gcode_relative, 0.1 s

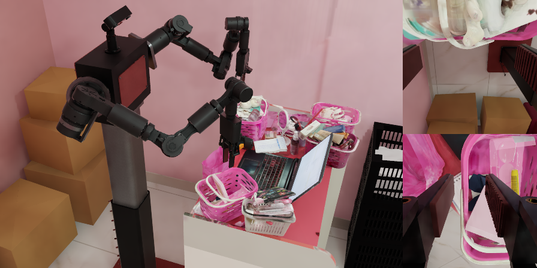R 479 -87 201, 0 -1 -100, 80 -60 0, 32. L 365 465 232, -3 -1 -100, 1 -100 1, 86. Camera 869 -1471 1321, -29 77 -56, 94 35 0

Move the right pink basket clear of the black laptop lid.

T1 G91 G1 X-0.2 Y-0.7 Z-2.5 A0.0 B0.0 C0.0 S33.4
